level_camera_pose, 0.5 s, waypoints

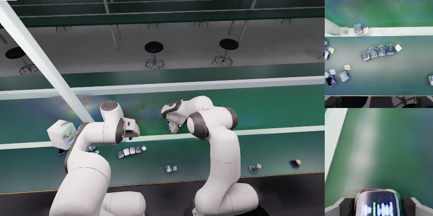R 49 1085 703, -39 92 -5, -11 1 99, 50. L -226 793 429, -2 100 0, 100 2 5, 78. Camera 1107, -1 78 63, 100 1 0
R512771426461592495489501599050 L444698357498600500600502505078

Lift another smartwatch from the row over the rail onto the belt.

R511772427463593496489500599045
